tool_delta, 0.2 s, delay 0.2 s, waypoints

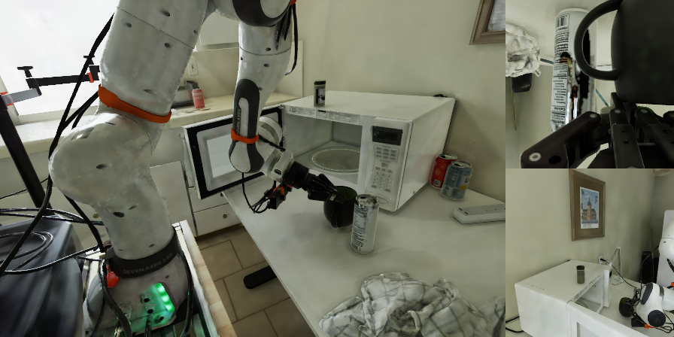R 218 403 627, 82 39 -42, 44 3 90, 7. Camera 519, -4 42 91, 100 8 0

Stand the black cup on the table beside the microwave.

R500499500500500500497
